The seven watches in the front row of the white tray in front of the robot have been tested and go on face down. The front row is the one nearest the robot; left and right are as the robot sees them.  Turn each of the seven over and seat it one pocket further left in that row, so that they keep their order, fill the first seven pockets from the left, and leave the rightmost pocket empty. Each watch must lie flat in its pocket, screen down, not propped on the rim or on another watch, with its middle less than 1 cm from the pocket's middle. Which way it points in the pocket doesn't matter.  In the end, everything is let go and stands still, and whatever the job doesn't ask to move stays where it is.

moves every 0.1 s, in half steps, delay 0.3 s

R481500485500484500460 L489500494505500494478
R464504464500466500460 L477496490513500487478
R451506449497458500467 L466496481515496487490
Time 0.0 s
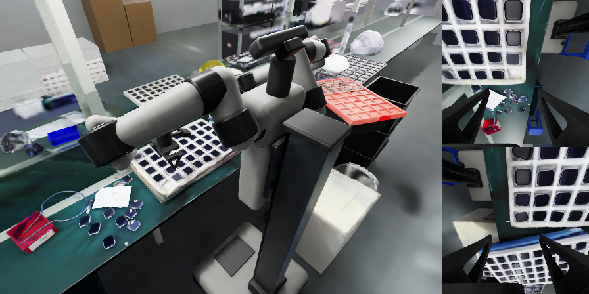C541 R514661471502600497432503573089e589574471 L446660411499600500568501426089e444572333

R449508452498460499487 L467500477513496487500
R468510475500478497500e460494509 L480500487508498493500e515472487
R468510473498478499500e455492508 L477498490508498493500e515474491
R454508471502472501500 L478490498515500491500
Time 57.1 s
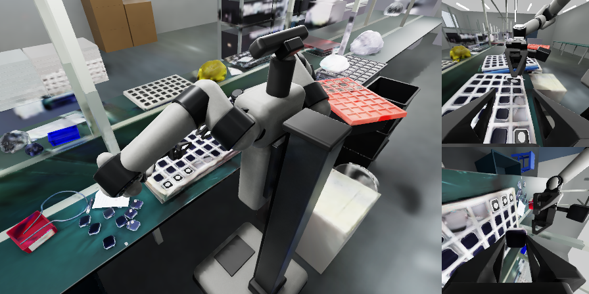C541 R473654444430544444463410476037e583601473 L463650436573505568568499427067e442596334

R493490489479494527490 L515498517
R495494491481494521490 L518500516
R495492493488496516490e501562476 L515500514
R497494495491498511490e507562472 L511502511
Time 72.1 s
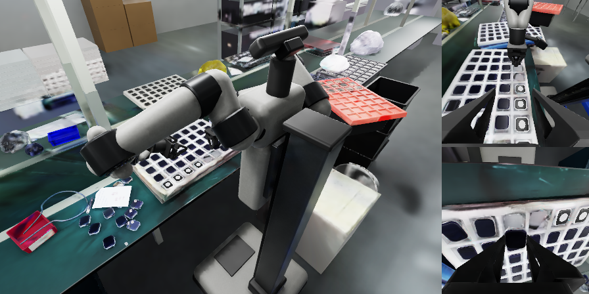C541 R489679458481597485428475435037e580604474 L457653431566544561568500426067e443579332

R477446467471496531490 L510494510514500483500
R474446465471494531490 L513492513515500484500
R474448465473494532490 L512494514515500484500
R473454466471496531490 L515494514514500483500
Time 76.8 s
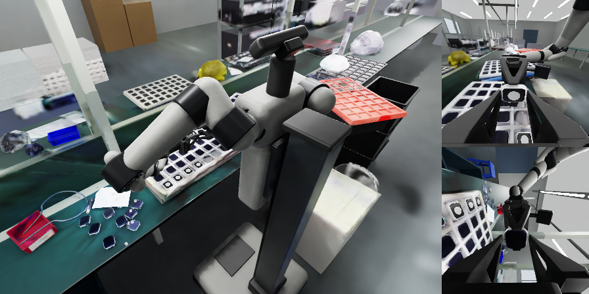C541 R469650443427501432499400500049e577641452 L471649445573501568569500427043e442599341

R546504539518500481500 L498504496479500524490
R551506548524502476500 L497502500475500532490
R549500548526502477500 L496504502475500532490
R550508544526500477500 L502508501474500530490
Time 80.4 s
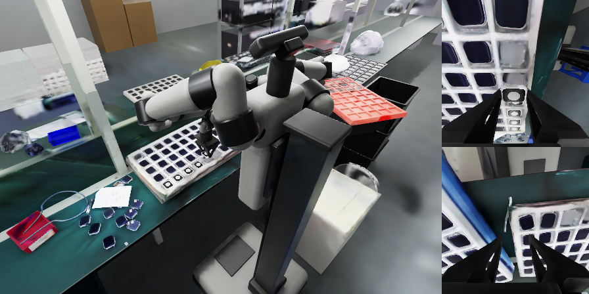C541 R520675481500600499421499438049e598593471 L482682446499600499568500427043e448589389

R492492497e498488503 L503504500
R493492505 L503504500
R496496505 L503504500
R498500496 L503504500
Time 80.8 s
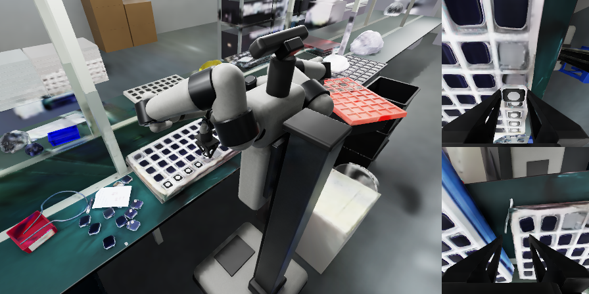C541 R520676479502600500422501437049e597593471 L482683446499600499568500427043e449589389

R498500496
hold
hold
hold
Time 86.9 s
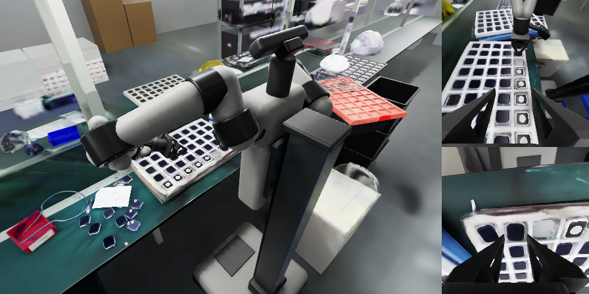C541 R503686466500600501423501436041e586608471 L457656431561556556568500427066e443574335

R500516497
R501512498
R501510498
R502506501500500500460
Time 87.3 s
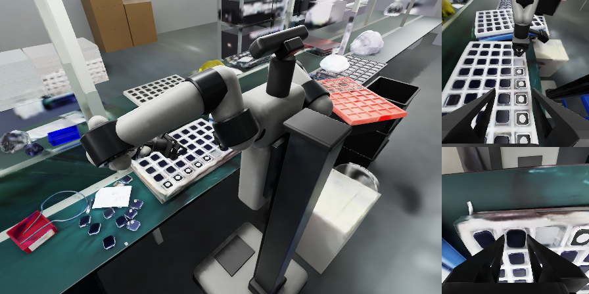C541 R503690466500600501424501435041e585610471 L457656431561556556568500427066e443574335

R502502501500500500460
R500498503500500500464
R499494504500500500464
R499480504500500500464
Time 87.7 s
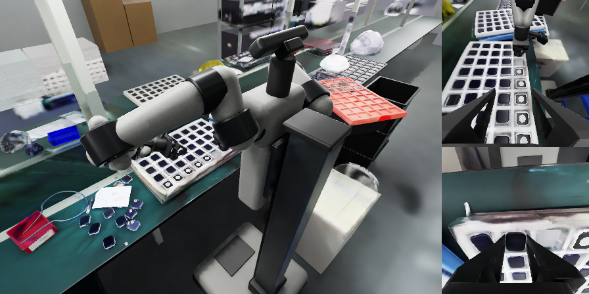C541 R503691465500600501424501435037e585610470 L457656431561556556568500427066e443574335

R499466504
R492452501492498514490 L502494501505500494500
R487442497482498526490 L503486502511500486500
R480436487474496533490 L502488501512500484500
R477438477474496533490 L504492501512500484500
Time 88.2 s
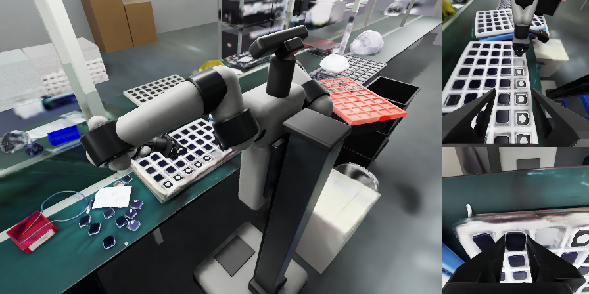C541 R504689466498600497423497437037e587608471 L457655431562554557568500427066e443575335

R471440469474496533490 L508492503515500484500
R466440466474494533490 L509492505515500484500
R460442464474494533490 L511494506512500484500
R458442460473494532490 L514494508512502484500
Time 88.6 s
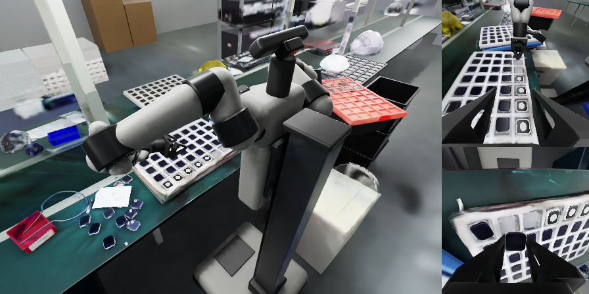C541 R499678465476595479426468440037e591602471 L457652432567540563568501427066e443578335

R455444457473494532490e497506500 L514494511515502484500
R454448461474496533490e493512499 L516496512514500483500
R453454466475498532490 L519498512514500483500
R455460473475498529490 L519496512515502484500
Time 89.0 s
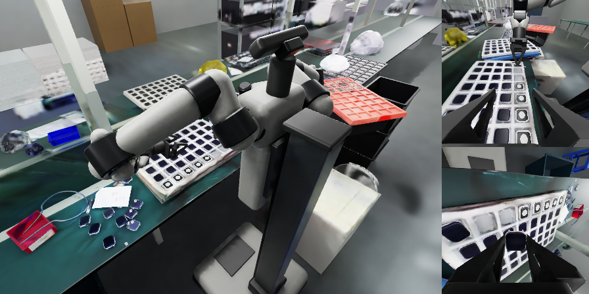C541 R492668459456581461438442448037e592602471 L458650433570526566568501427066e442583336

R457466474474498530490 L516498512512502484500
R457468474474500530490 L517498514511500486500
R460472474472500529490 L517498514511500489500
R461472475474498530490 L519498512509502489500
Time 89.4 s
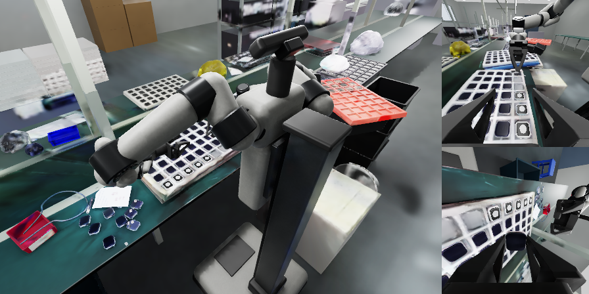C541 R482659452441561447455421459037e590608470 L461649435573512568568500427066e442589337

R466474479473498532490 L517500514506502492500
R470476479474500530490 L519500515505500494500
R481488488484500518490 L511500511
R486488489485500516490 L513500513
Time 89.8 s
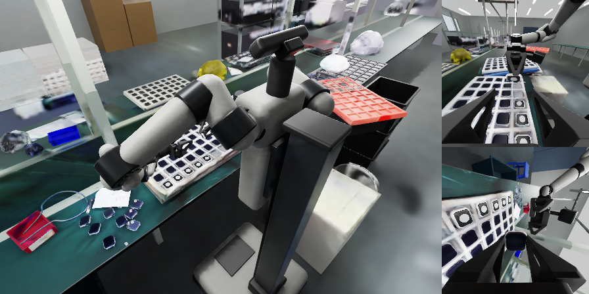C541 R475654447431535437474406476037e586619467 L464649437573502568568500427066e441594339

R484486495485500519490 L515498517
R487488495488500516490 L516500518
R492492494489500511490 L516502515
R493490499491500511490 L516500512
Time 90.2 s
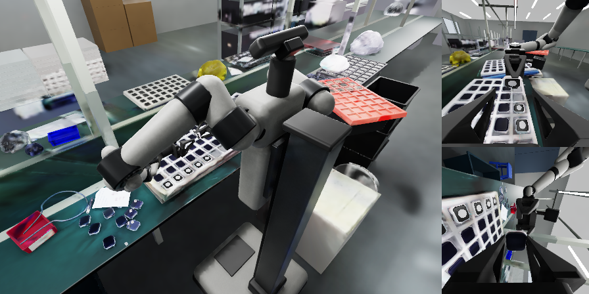C541 R471651444428517433487402488037e583627463 L465649439573500568568500427066e441596340

R493492499493500509490e485538470 L514500511
R493494499494500508490e486542466 L514502511
R495500496 L511502509
R497500495498500503490 L512500507
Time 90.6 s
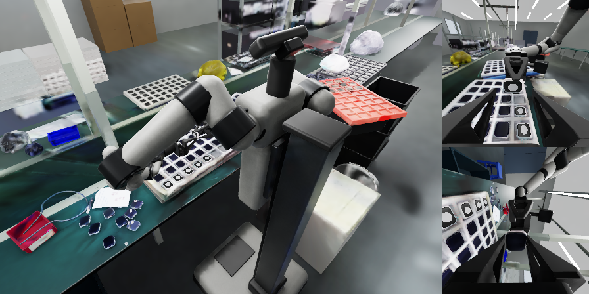C541 R470650444427507432495400495037e580632459 L467649442573500569569500427066e441597341

R496498499499500504490 L511500509
R496496499496500505490e485528473 L513500510
R498494503e490524477 L512502507
L509502505
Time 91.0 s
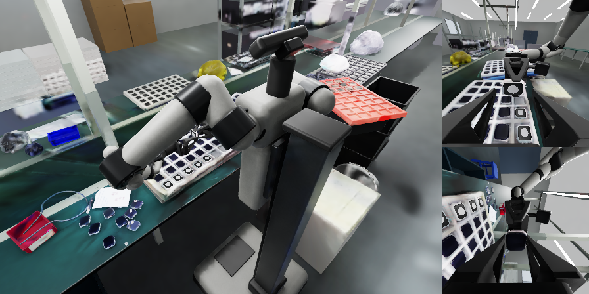C541 R469650442427503432498400498037e578638455 L468649443573500569569500427066e441597342

L508502503
L506502502
L506502502
L506502502
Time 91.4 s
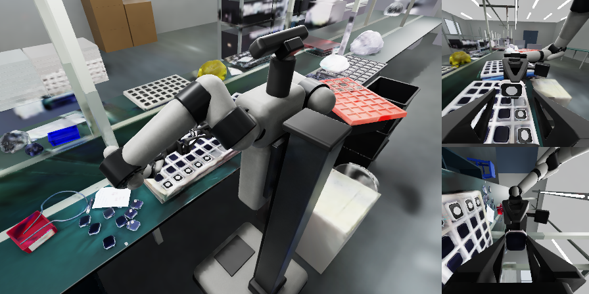C541 R469649443427500432500400499037e577640452 L469649443573500569569500427066e441597342

L505500504
hold
hold
hold
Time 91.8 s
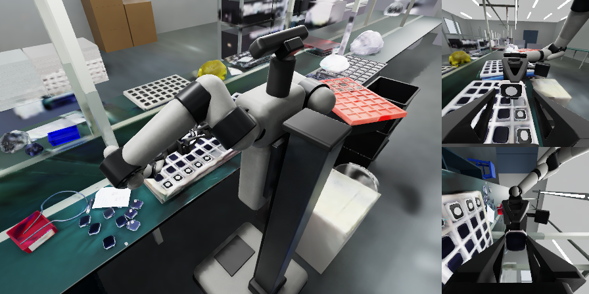C541 R469649443427501432500400499037e577640452 L469649444573500569569500427066e441597342

hold
L501498506500500500493
L504496511500500500493
L504494511502500501489
Re496510489 L504496508502500501493
Re495512486 L501498506500500500460
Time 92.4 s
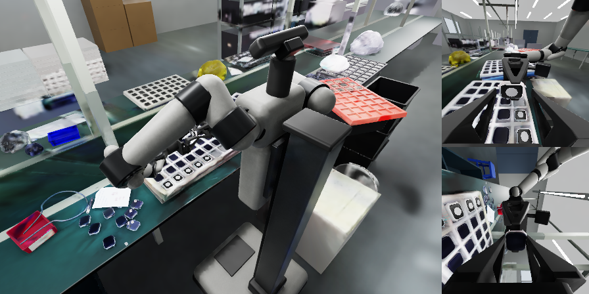C541 R469649443427501432500400499037e577640452 L470649445573501569569499427060e441597343

L500498503500500500460
R500502497500500500514 L501498498500502500460
R501502498500500500514 L501498498500502500460
R501500498500500500513 L500498500500502500460
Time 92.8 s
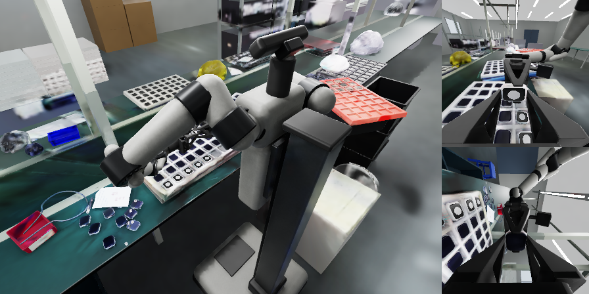C541 R469649443427501432500400499037e577641451 L470649446572501569569500428043e441597343

hold
R508500509 L498498496
R516498518 L492500494
R535502530511498493500 L494502495489500511490
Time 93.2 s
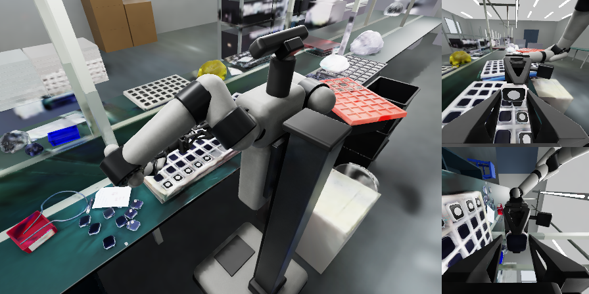C541 R469650443427501432499400499049e577641451 L470649446573501569569500427043e441597343

R549504541520496485500 L498504499479498524490
R557506547526494480500 L501502506475498532490
R554496545529492482500 L501506508475498532490
R555496540529492482500 L508510509474498530490
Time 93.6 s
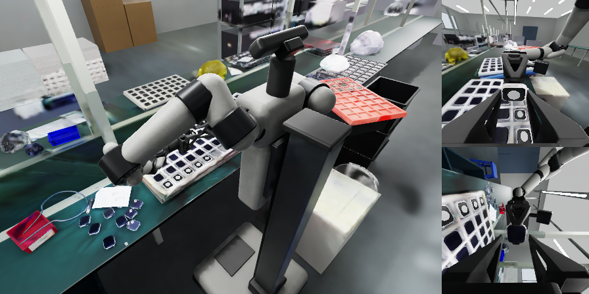C541 R475652448427508432493400495049e580638454 L471650445573512567567499426043e441593343

R557498537529492482500e539426541 L513514510474498530490
R557502537529492482500e534426537 L515514514475500532490
R554504538529492482500 L518516516475500532490
R530498516517494491500 L513506513488500519490
